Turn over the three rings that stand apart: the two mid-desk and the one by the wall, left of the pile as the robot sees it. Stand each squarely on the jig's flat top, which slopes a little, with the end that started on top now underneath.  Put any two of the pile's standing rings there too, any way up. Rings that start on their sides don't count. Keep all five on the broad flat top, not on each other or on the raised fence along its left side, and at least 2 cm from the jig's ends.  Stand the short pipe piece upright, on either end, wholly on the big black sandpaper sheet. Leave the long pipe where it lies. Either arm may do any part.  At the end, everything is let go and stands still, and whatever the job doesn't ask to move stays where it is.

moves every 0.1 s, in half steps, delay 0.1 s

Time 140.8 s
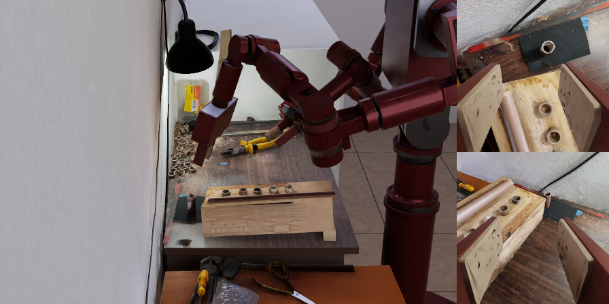C524 R528678675423550459453500588036e606679762 L486680650471595510533500594035e546626584

hold
hold
hold
hold
hold
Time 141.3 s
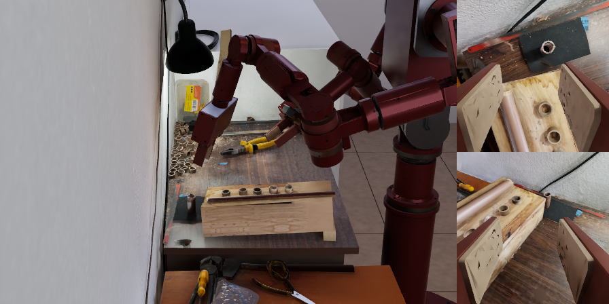C524 R528678675423550459453500588036e606679762 L486680650471595510533500594035e546626584

hold
hold
hold
hold
hold
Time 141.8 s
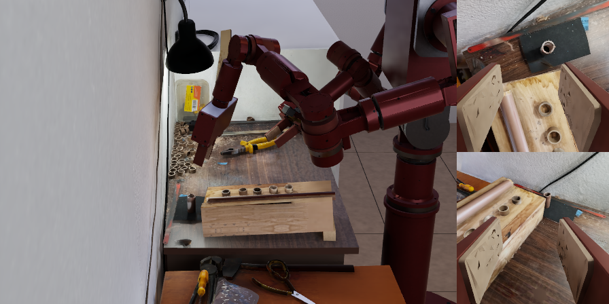C524 R528678675423550459453500588036e606679762 L486680650471595510533500594035e546626584

done
